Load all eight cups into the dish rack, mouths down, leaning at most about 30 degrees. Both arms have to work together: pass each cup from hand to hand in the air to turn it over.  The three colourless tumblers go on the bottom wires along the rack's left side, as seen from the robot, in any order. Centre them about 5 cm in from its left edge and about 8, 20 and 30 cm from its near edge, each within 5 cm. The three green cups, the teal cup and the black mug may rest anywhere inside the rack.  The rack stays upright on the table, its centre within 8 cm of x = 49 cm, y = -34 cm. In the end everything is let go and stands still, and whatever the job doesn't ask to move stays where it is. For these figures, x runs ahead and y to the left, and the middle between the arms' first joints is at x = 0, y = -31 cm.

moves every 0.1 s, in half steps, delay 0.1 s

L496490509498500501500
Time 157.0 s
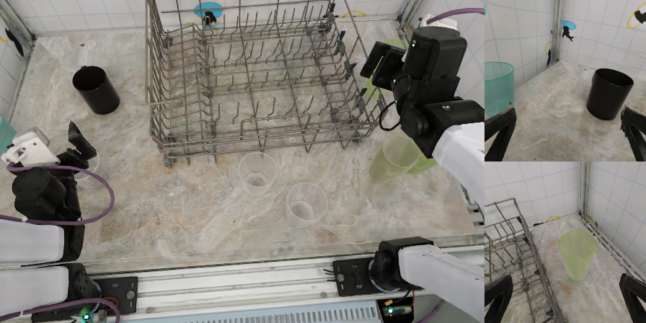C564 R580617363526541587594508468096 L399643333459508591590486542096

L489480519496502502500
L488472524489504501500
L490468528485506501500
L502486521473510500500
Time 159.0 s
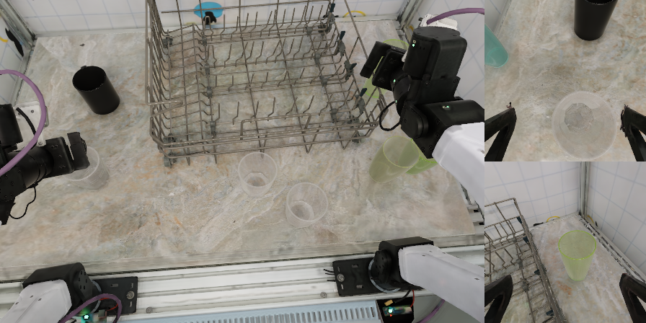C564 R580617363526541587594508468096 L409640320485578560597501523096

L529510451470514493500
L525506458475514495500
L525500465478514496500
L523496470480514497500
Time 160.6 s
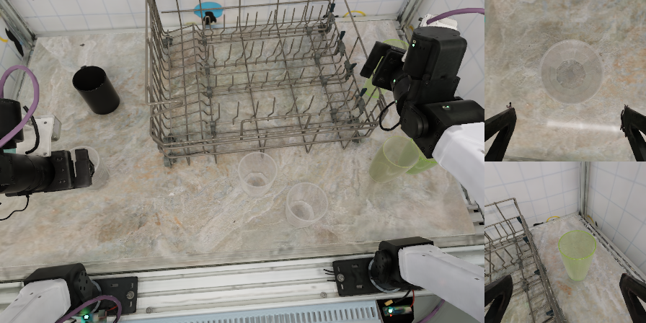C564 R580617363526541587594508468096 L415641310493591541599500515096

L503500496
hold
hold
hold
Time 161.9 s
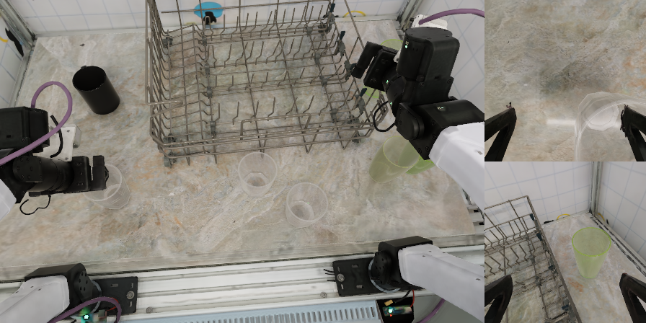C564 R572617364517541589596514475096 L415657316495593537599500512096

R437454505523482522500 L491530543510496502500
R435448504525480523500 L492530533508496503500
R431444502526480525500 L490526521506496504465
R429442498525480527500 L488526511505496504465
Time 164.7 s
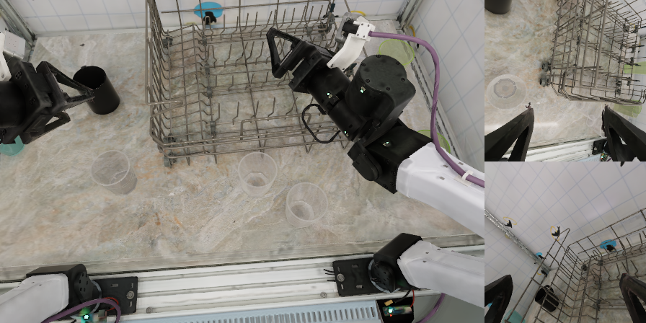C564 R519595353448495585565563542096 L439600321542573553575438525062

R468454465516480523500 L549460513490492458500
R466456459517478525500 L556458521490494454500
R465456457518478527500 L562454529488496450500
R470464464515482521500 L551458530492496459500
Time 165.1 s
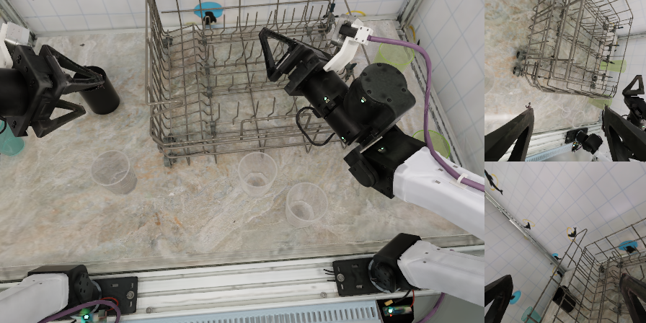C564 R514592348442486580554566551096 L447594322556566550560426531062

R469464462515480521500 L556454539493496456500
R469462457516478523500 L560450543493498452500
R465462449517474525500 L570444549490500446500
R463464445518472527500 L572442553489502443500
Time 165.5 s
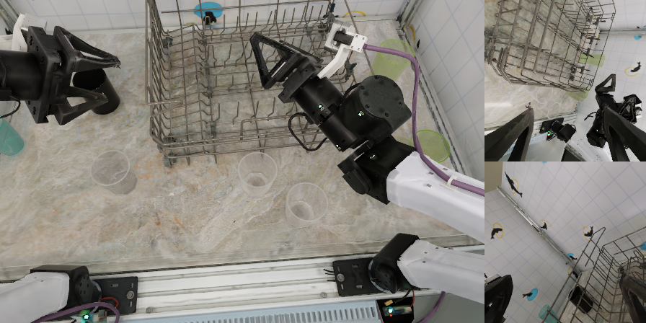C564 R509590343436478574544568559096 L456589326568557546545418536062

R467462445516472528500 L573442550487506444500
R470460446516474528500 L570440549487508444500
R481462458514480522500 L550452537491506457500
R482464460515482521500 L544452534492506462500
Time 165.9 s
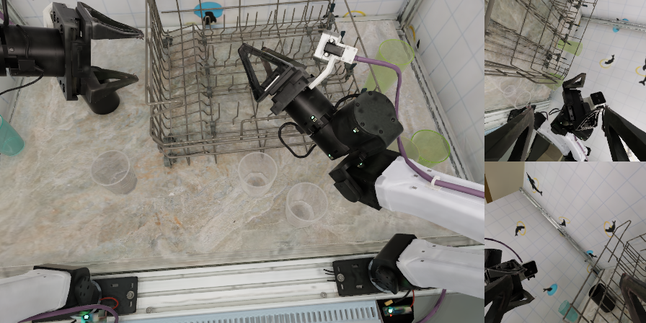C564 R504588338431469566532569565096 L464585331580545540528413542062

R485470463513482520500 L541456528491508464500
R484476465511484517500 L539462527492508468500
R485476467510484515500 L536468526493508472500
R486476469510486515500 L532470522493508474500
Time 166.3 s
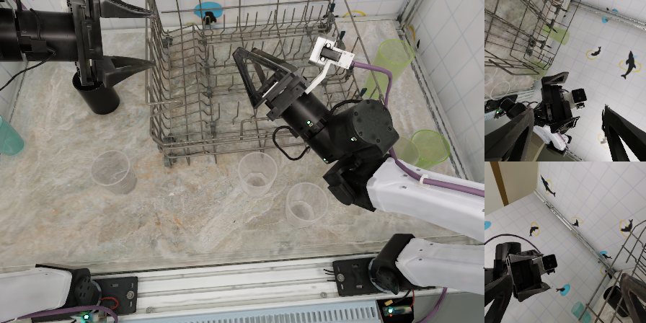C564 R502585334430462560522568570096 L471580335587534535515413547062

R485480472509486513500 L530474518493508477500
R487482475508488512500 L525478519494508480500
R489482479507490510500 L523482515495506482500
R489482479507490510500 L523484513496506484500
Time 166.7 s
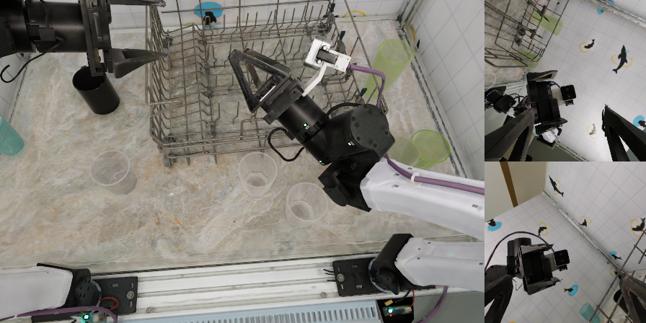C564 R500584332429458556517567572096 L474578336591528531510414550062

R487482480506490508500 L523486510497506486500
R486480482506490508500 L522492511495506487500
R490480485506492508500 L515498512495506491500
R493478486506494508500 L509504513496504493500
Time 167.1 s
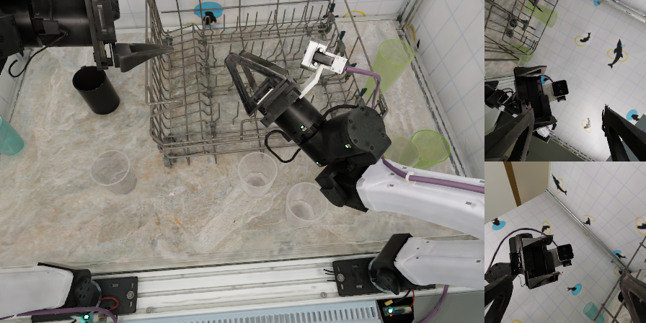C564 R498584331428457554515567573096 L477575336593524529507414550062

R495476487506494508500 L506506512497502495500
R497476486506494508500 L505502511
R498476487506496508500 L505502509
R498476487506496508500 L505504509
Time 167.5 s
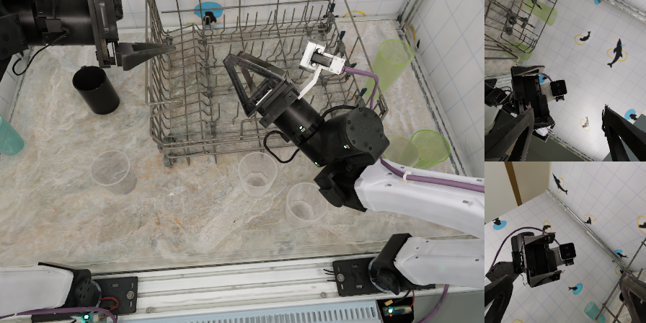C564 R498584331428457554514567573096 L477575336593523528506414551062

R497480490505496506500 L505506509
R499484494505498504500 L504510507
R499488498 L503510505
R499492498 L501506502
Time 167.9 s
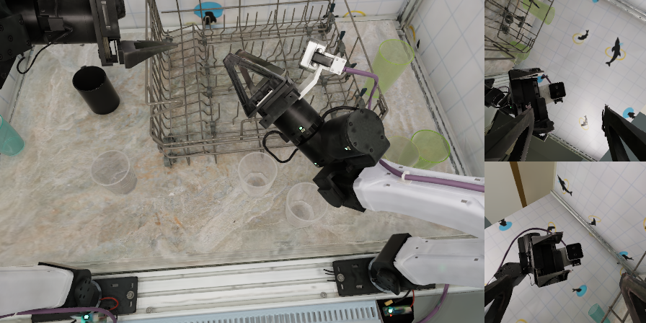C564 R498582330428454552511566574096 L478575337594522528505414551062

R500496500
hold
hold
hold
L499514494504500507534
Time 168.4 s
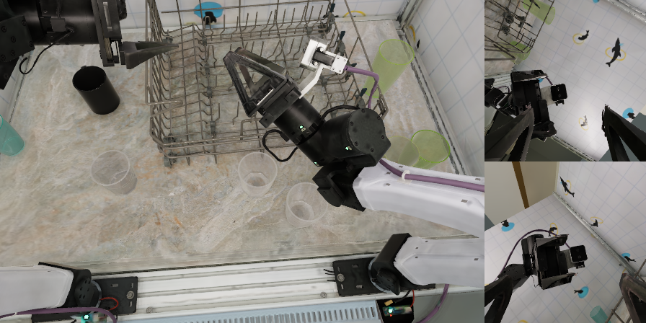C564 R498581329428453551510565575096 L478575338594522527505414551062

L497528490507500514534
L493548481513502525519
L488566477517500534500
L478580471520500544500
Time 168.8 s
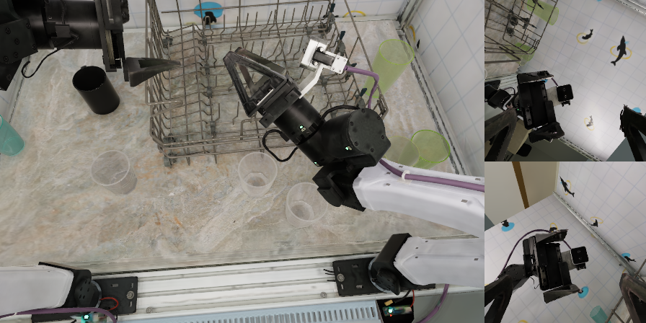C564 R498581329428453551510565575096 L478579336593525526510413548095

L472586463525500548500
L462584457527502553500
L455584451530504554500
L462560461525504544500
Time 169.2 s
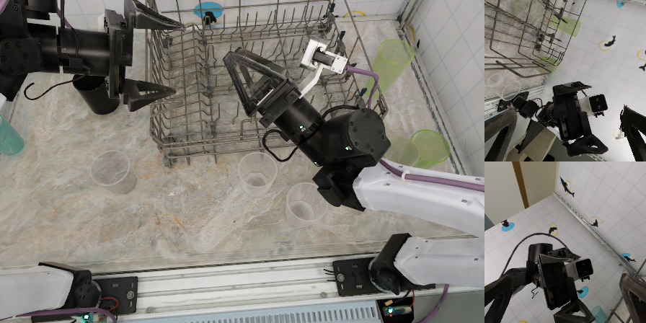C564 R498581329428453551510565575096 L475593332586543528530413539095

L456564462521506545500
L451568462522508547500
L455560465517506541500
L449562461517506543500
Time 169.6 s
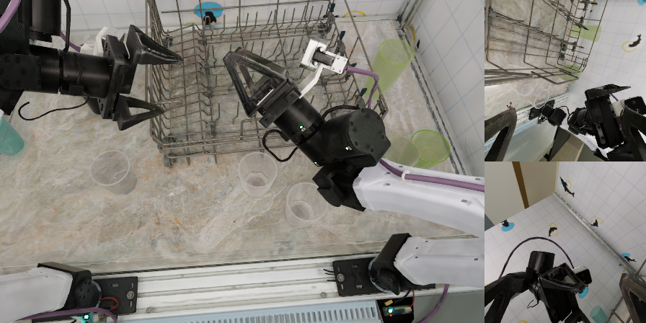C564 R498581329428453551510565575096 L472601328580553528545416531095

L442564462519508546500
L446556465517506541500
L439558464517508545500
L433562465518510547500
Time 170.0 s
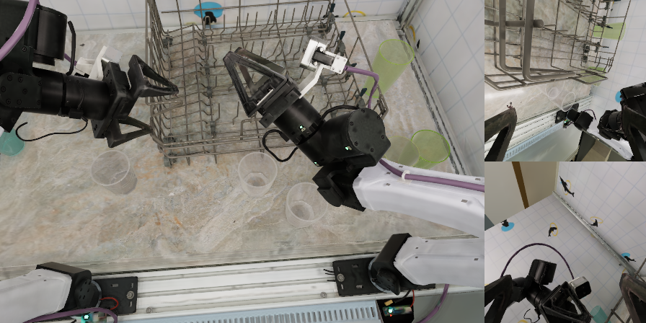C564 R497581330428453551510565575096 L466611324570565529561424522095

L436554468515508542500
L431556466515508546500
L427558463517510550500
L433548467513508543500
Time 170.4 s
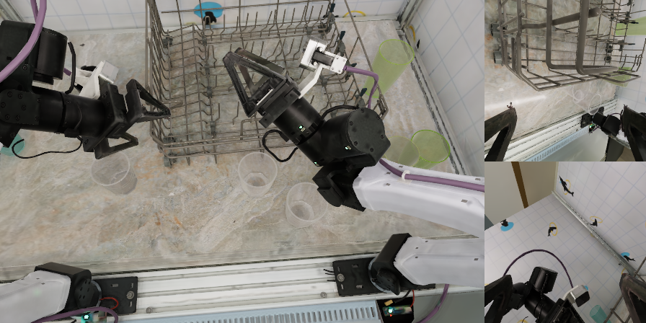C564 R497582330428453551511566575096 L459620320559574531575435514095

L428552465512510545500
L422554466514510549500
L432546468509508545500
L427544468511510548500
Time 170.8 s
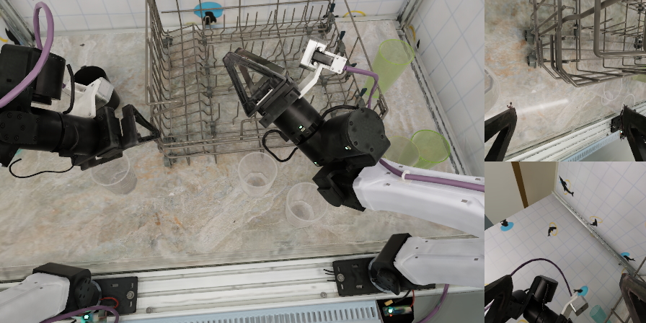C564 R497582330428453551511566575096 L452628316547582533585448507095

L421546469513512552500
L431540470509510543500
L430536473509510545500
L432530477510510546500
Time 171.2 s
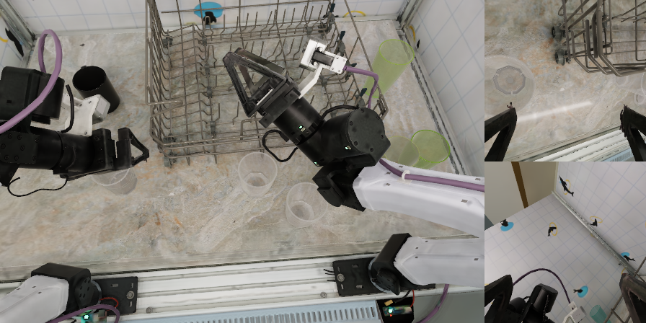C564 R497582330428453551511566575096 L445633313536587535592462500095

L434530476509510545500
L438524480510510542500
L443518485510508537500
L446516487509506536500
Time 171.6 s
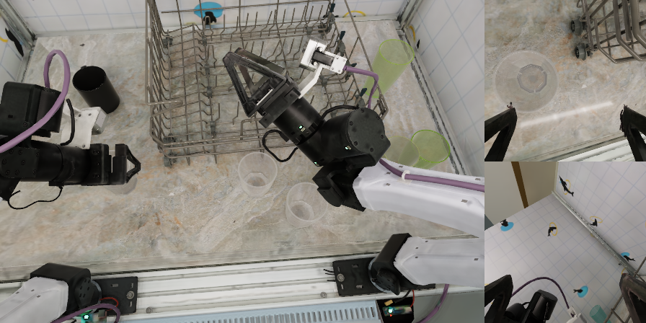C564 R497582330428453551511566575096 L439638310523590536597478493095

L451510492509506531500
L457504495509504527500
L460504496508504525500
L460504496508502525500
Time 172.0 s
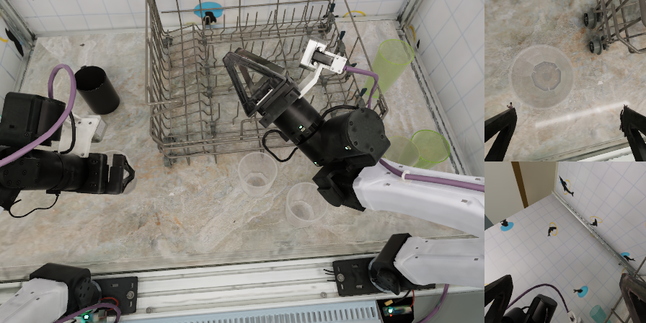C564 R497582330428453551511566575096 L436640309517591538598487489095

L460504496507502526500
L459504494507502526500
L466500495506502521500
L470498495506500517500
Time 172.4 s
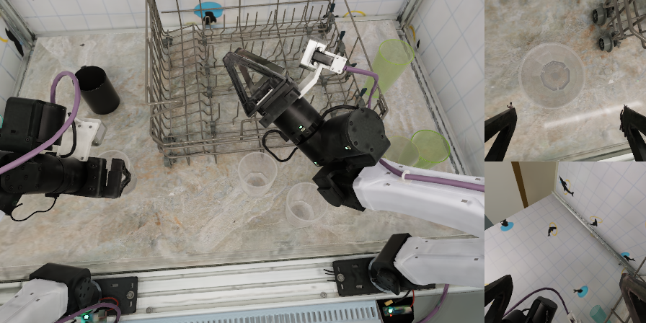C564 R497582330428453551511566575096 L433642308511592539599493487095

L474494498506500515500
L477494498505498513500
L479494498504498512500
L479494498504498512500
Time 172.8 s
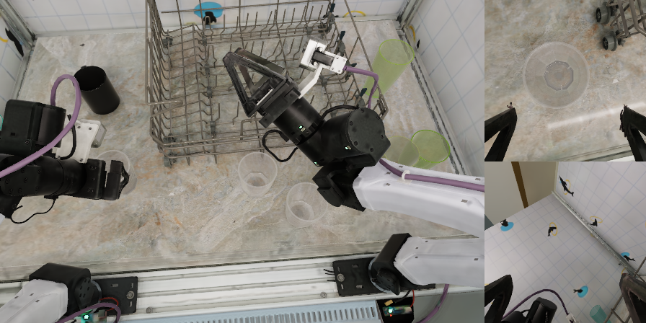C564 R497582330428453551511566575096 L432642308510591540599495487095

L483496498503500510500
L487498496501500506500
L491500496
L495502496
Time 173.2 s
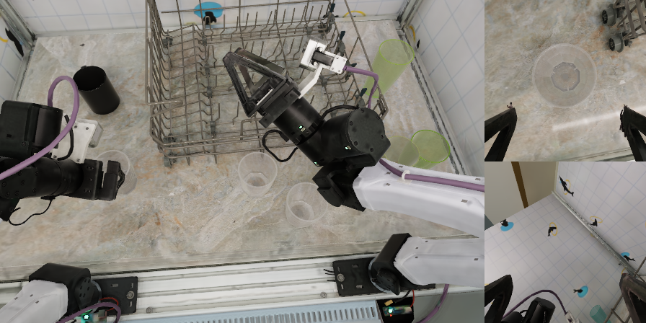C564 R497582330428453551511566575096 L430641309506591542599500487095

L500502496
L500502496
L502502495
L502502495
L502502495
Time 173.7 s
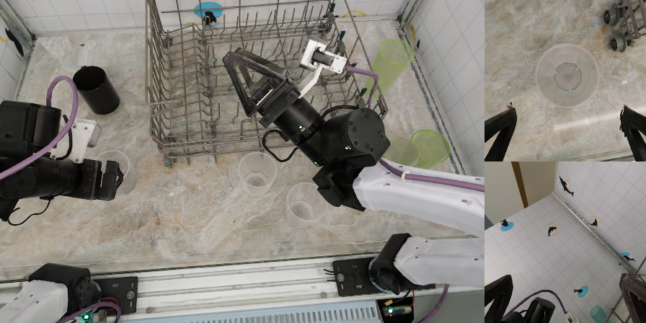C564 R497582330428453551511566575096 L430641309506591542599500486095

hold
hold
hold
hold
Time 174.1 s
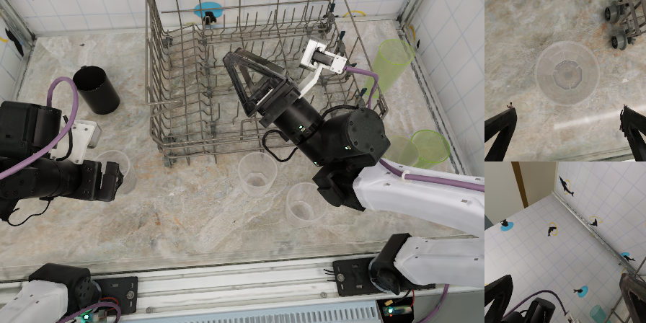C564 R497582330428453551511566575096 L430641308506591541599500486095

hold
L500528504
L499558507
L501574520
R503498501500498500500 L504568538506500499500
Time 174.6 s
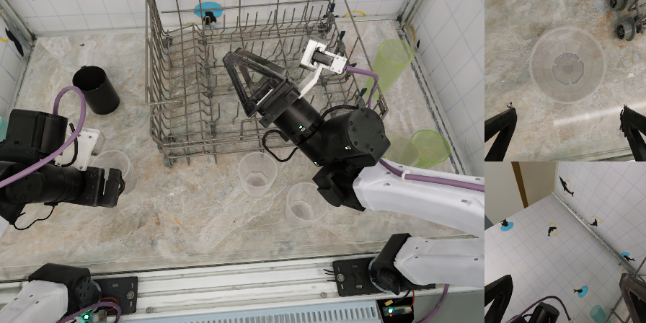C564 R497582330428453551511566575096 L429648306505593537599500487095

R503498501 L508548563513500498500
R503496501 L509538574515500499500
R504496503 L509526574515500499500
R506496504498498501500 L509516570515500499500
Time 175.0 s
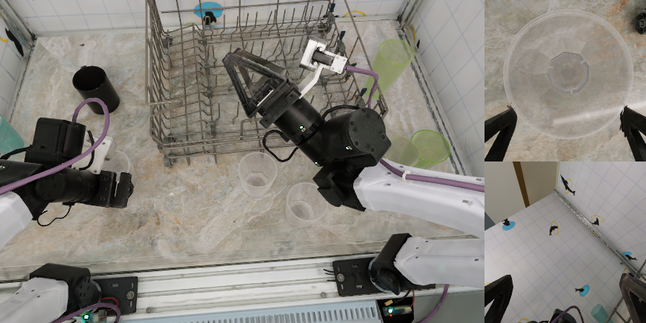C564 R497581329427453550509565575096 L430658310504594535599500487095

R506498504 L507514557514500497500
R505498506 L508516546513500498500
R505500506500498500500 L506512533510500497466
R504502507499496498500 L505506527508500498466
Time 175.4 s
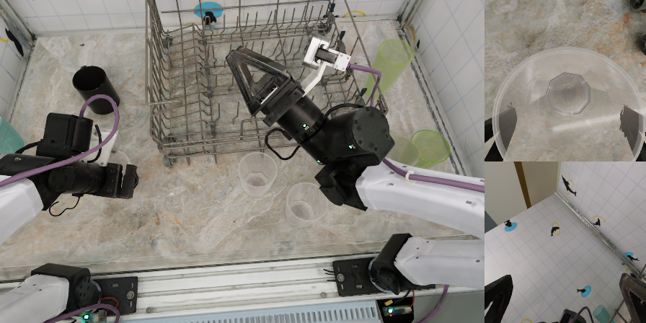C564 R498580329427452550508566575096 L430661316505592538599500487088

R505500504 L503478514506500499481
R505498504 L501454506506500499481
R504498503498496501500 L501426502506500499481
R505498504 L502400504508500498490
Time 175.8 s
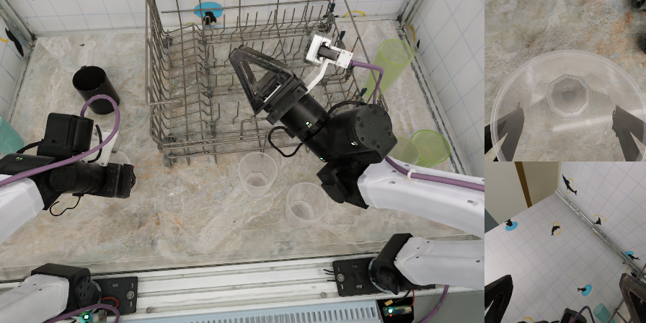C564 R499580330427452548507566575096 L430659315505593537599500487081

R505498504 L511390503509498491490
R506498504498498501500 L519398497504498487490
R507496505 L532406488501494475490
R507498505498498501500 L543408487499492467490
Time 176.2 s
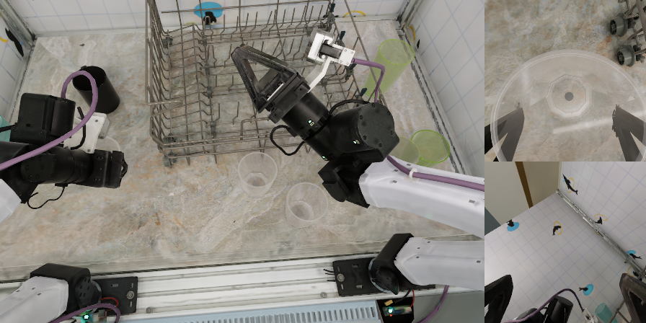C564 R500580330426452548505566575096 L431644316507591541599498488081

R507498505500496500500 L554408488500490457490
R507498505 L563406490502488452490
R505498504 L553430493502490461490
R503496501 L556426496501492459490
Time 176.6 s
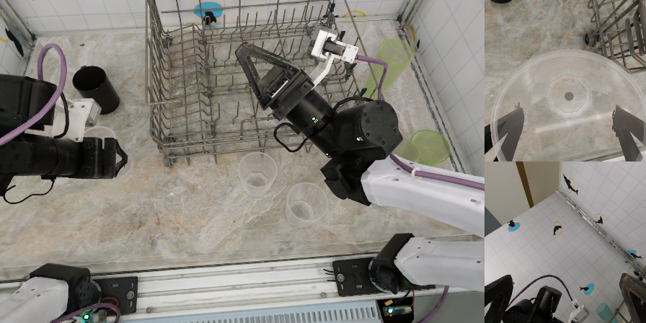C564 R501580330426452547504566575096 L437632314520589542598481493081

R504496503499498503500 L563420499501492454490
R504496503 L555426503504492460490
R506496504 L562420506504492455490
R506494504501498502500 L565416505503492449490
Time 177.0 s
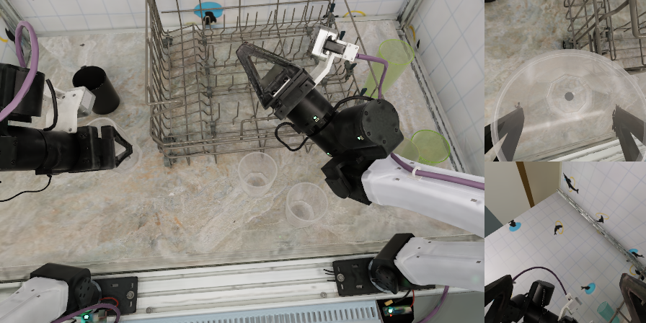C564 R501579330425452546503567574096 L442626313530585543595468498081

R505494502 L557422507504494455490
R505494502 L562414511505494453490
R504494500501496502500 L565408514503494449490
R504494500 L558416513506496454490
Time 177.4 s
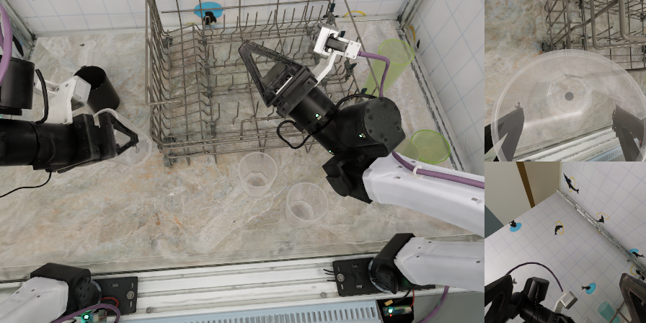C564 R501579331425452546503567574096 L448618313542579544588452503081

R504494500 L560410521504494451490
R504494498 L564406528505494448490
R504494500 L558408531508496453490
R504492500502498504500 L560398539510496450490
